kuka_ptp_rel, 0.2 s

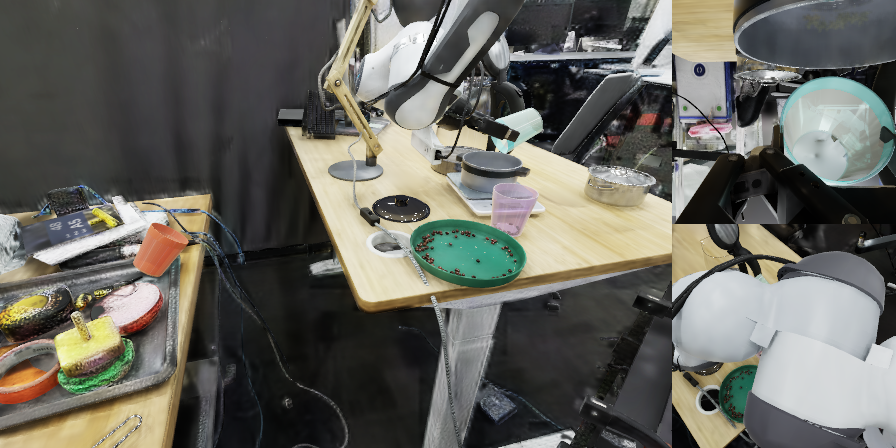R joints 13 47 -21 -90 -43 91 135, 532 -260 145, -53 -77 -35, 82 -57 0, 72. Camera 206 525 350, 65 -59 -49, -67 -74 -1

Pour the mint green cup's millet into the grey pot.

PTP_REL {A1 -1.38, A2 -3.98, A3 0.30, A4 -3.51, A5 1.47, A6 4.31, A7 -0.60}
GRIP(60.0)
